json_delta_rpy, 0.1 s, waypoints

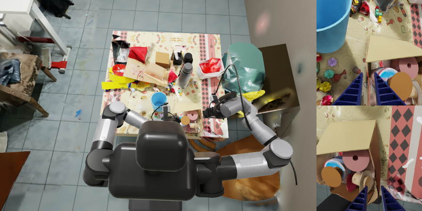R 307 -314 120, 12 25 -96, 5 -97 -24, 25. L 311 -108 103, 61 -22 -76, 4 -95 30, 22. Camera 13 -11 1206, 31 0 -95, 3 -100 1

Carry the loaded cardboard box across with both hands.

{"done": true}
